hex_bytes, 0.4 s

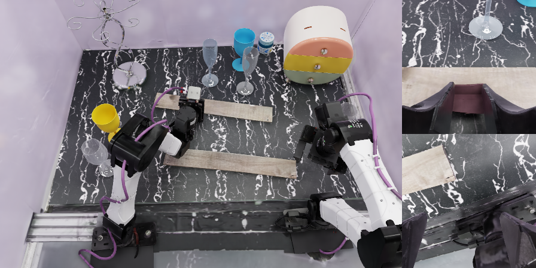R 321 832 339, 11 97 24, 91 0 -40, 90. L -50 918 628, 16 19 97, 99 1 -17, 36. Camera 962, -3 88 47, 100 3 0

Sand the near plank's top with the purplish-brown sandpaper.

8018017FB7FF80580A00081B7F47F981A8097F1FFF
